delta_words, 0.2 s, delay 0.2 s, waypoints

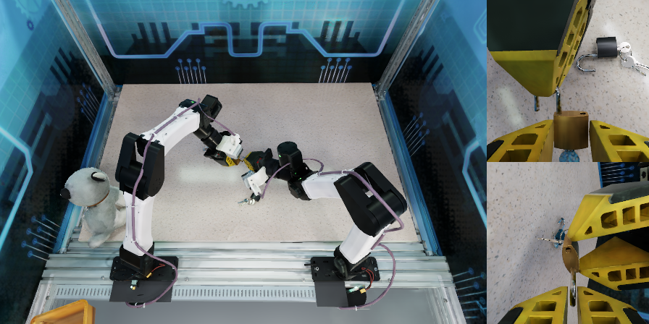R 5 844 507, -78 37 50, -26 -93 27, 3. L -40 846 510, 60 76 -24, -49 12 -86, 24. Camera 949, -1 86 51, 100 1 0

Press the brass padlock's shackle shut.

R down 8 near 6 tipnear 37 cw 17 tipleft 23 close 3 L left 2 down 2 away 2 tipaway 0 close 24
